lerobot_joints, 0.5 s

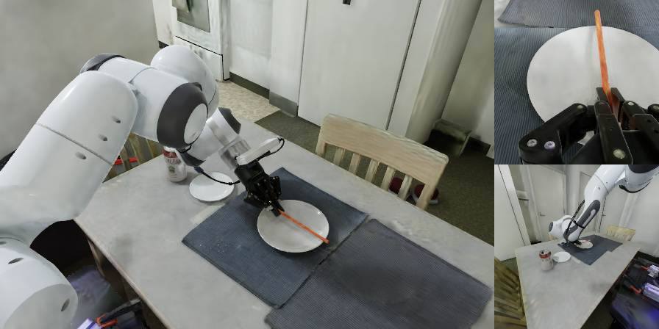R joints 13 57 13 -84 -61 99 -36, 626 60 42, 2 -83 -56, -100 -2 0, 8. Camera 28 -430 783, 56 57 -60, 72 -70 0
{"j1.pos": 13.4, "j2.pos": 57.1, "j3.pos": 12.6, "j4.pos": -83.7, "j5.pos": -61.0, "j6.pos": 98.7, "j7.pos": -35.8, "grip.pos": 10}

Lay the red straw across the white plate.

{"j1.pos": 13.1, "j2.pos": 57.3, "j3.pos": 12.7, "j4.pos": -83.4, "j5.pos": -60.3, "j6.pos": 99.2, "j7.pos": -36.1, "grip.pos": 0}
